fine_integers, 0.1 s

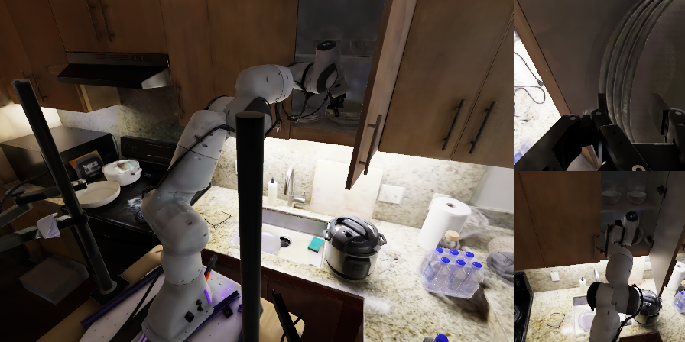R 824 -229 895, 60 -13 -79, 78 -16 61, 45. Camera -332 -444 1182, 77 43 -48, 49 -87 0
82429,-22885,89468,19925,16295,5513,4520

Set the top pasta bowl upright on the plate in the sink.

82395,-22846,89306,19911,16292,5586,4547
